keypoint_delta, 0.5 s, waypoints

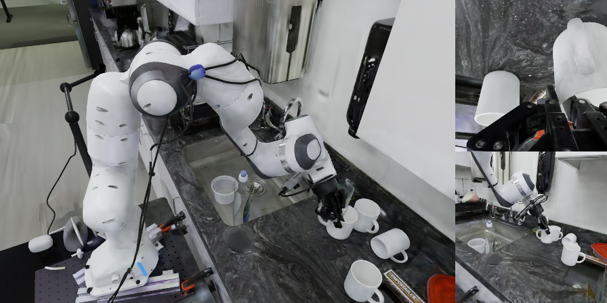R 341 698 566, 42 81 -41, 70 0 72, 8. Camera 949, 1 61 79, 100 -1 0

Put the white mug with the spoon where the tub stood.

R338497506447500480446500453
